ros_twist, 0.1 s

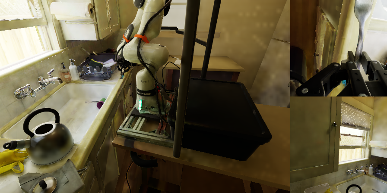R 360 -417 76, 28 -4 -96, 89 37 25, 16. Camera -247 763 600, 27 -82 -51, -95 -31 0

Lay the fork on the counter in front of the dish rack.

twist: {linear: {x: 0.048, y: -0.233, z: -0.009}, angular: {x: -0.04, y: -0.01, z: -0.03}}
gripper: {position: 0.000}
